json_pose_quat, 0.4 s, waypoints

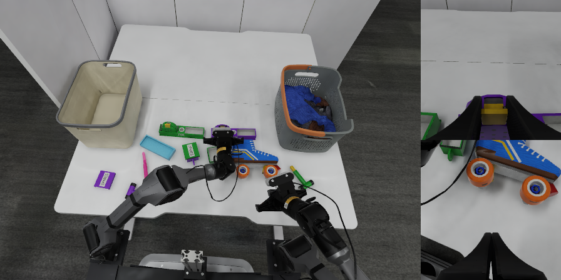R 169 -237 190, 53 22 -82, 38 -93 0, 0. L 473 -73 100, 96 5 -27, 6 -100 0, 21. Camera -98 -29 973, 51 1 -86, 5 -100 2
{"right": {"position": [0.169, -0.237, 0.190], "rotation": [0.059, -0.936, -0.183, -0.295], "gripper": 0.000}, "left": {"position": [0.473, -0.073, 0.100], "rotation": [0.015, -0.796, -0.024, -0.604], "gripper": 0.021}}

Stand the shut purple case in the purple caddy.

{"left": {"position": [0.488, -0.069, 0.086], "rotation": [0.032, -0.848, 0.007, -0.529], "gripper": 0.010}}
